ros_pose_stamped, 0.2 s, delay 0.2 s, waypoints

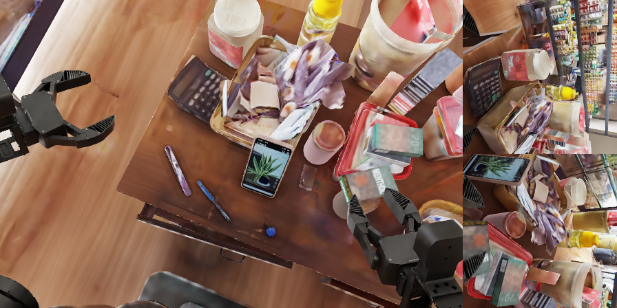R 379 -196 212, 70 44 -56, 53 -85 0, 51. L 395 302 195, 77 -55 -31, -58 -82 1, 94. Camera 195 -18 851, 26 10 -96, 36 -93 0
right_pose: {position: {x: 0.3792, y: -0.1964, z: 0.2115}, orientation: {x: -0.850, y: -0.244, z: -0.449, w: 0.128}}
right_gripper: {position: 0.0510}
left_pose: {position: {x: 0.3952, y: 0.3022, z: 0.1950}, orientation: {x: 0.773, y: -0.243, z: 0.557, w: 0.182}}
left_gripper: {position: 0.0944}

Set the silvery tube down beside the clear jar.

right_pose: {position: {x: 0.3651, y: -0.1484, z: 0.1914}, orientation: {x: -0.871, y: -0.277, z: -0.386, w: 0.124}}
right_gripper: {position: 0.0415}
left_pose: {position: {x: 0.3697, y: 0.3329, z: 0.1955}, orientation: {x: 0.758, y: -0.297, z: 0.539, w: 0.215}}
